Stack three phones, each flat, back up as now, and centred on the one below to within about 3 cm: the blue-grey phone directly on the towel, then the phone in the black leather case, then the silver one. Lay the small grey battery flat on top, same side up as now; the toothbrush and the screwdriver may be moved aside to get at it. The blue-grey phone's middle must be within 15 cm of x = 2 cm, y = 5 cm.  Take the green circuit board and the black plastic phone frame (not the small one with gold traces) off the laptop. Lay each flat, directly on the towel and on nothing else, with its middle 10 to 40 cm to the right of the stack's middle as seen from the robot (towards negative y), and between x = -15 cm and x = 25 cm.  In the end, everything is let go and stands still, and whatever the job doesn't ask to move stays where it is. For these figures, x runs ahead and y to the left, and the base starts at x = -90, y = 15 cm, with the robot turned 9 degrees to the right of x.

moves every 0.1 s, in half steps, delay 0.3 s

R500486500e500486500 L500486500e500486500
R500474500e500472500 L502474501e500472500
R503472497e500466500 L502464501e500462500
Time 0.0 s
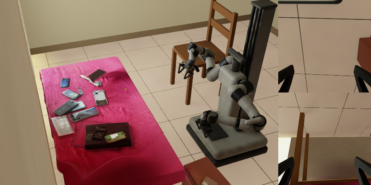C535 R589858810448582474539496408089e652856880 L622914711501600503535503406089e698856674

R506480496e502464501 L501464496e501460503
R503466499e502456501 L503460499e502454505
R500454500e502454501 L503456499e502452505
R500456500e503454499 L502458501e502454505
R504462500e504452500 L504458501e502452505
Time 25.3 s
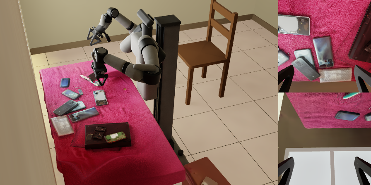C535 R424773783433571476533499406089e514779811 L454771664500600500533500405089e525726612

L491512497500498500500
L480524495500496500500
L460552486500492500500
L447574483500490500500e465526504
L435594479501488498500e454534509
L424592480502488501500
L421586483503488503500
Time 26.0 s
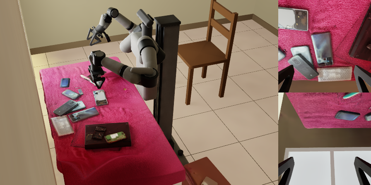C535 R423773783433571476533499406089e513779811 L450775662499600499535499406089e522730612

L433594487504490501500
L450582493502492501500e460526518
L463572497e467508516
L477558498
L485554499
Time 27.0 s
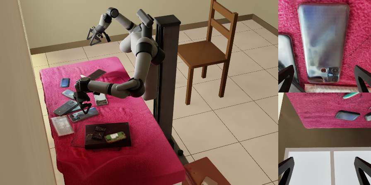C535 R423773783433571476533499406089e513779811 L428816654499600499548499412089e505749617

L494492498
L496496499
L496496499
L496498499
L498496499
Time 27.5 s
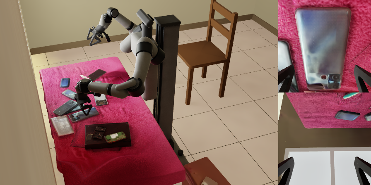C535 R423773783433571476533499406089e513779811 L428819655500600499547499412089e505748617

hold
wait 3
L498512499
L494524498
L498530499
L501528503
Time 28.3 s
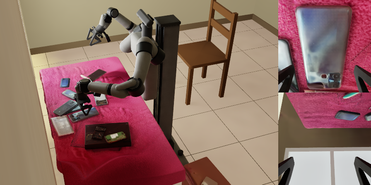C535 R423773783433571476533499406089e513779811 L428819655499600499547500412089e504748618

L501522503
L501524503
L501514503
L503506503
L503500503501500498460
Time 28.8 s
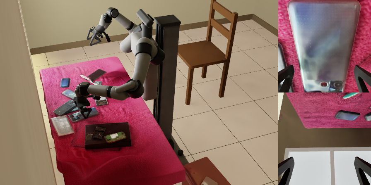C535 R423773783433571476533499406089e513779811 L427825654499600499548500412089e504751618

L502500501501500498460
L502500501501500498460
L502500501500500500460
L502498501500500500460
hold
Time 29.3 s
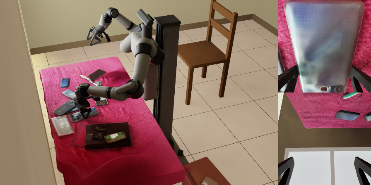C535 R423773783433571476533499406089e513779811 L427826654499600499548500412076e504752619

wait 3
L502484501
L502468501
L502442501
L497422497
L515424499
L537434504
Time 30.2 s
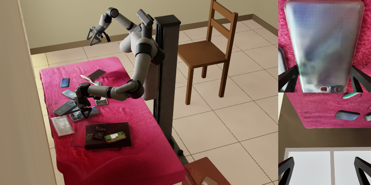C535 R423773783433571476533499406089e513779811 L428824655500600501548500412076e504751618

L579462511e560434479
L611486516e579436479
L624496520500498500490
L619494517
L602500512
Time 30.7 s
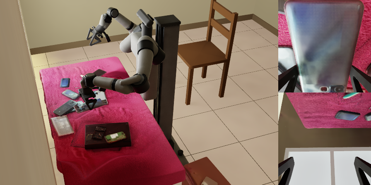C535 R423773783433571476533499406089e513779811 L439811659500600500547500412076e513740615

L587508512498496499490
L555524507
L540538508
L518538504e499494504
L509532505e490492505
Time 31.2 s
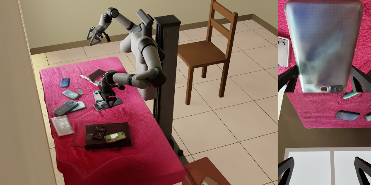C535 R423773783433571476533499406089e513779811 L465813663500600499549499413076e530730613

L489510496
L482494496499500508490
L493492502
L494492500
L496492501
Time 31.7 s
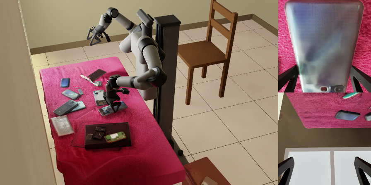C535 R423773783433571476533499406089e513779811 L470821664502600499549499413076e531730613

L496492501
L497494501
L498496499
hold
hold
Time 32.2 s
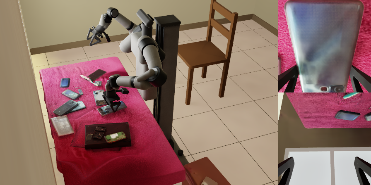C535 R423773783433571476533499406089e513779811 L469821664500600500549500413076e531730613

hold
L500512500
L500524500
L504528501
L503524503
L501514504501500498516
L499506502501500498516e489494502
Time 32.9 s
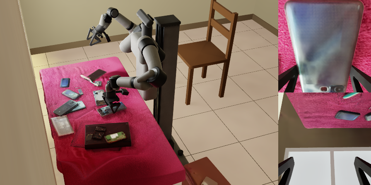C535 R423773783433571476533499406089e513779811 L468823664498600499549500413076e531730613

L501502503501502498515e490492503
hold
hold
hold
hold
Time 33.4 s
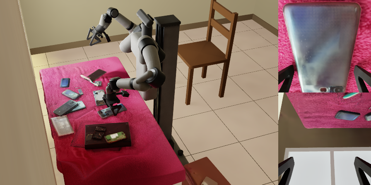C535 R423773783433571476533499406089e513779811 L469826664499600499549500413089e529731613

hold
hold
hold
hold
L500482500
